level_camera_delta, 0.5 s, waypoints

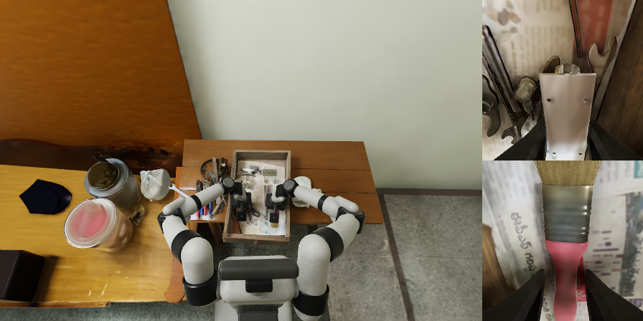R 145 1257 499, 11 99 -2, -98 12 18, 34. L -43 1245 506, -11 99 -1, -99 -11 -5, 32. Camera 1278, -2 85 53, 100 3 0

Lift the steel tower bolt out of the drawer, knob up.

R498501498499499500497 L500497500500500500468
